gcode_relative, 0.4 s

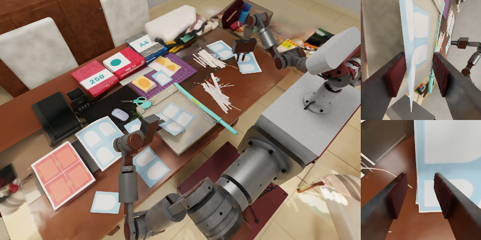R 574 -611 54, -2 -1 -100, -56 -83 2, 33. L 481 209 136, 18 -81 -56, 12 -54 83, 32. Camera 5 505 1043, 40 -36 -84, -67 -74 1

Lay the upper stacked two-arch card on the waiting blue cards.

T1 G91 G1 X0.0 Y0.0 Z0.0 A0.0 B0.0 C0.0 S33.4
T2 G91 G1 X0.8 Y0.0 Z0.9 A-0.3 B-0.3 C0.4 S26.1
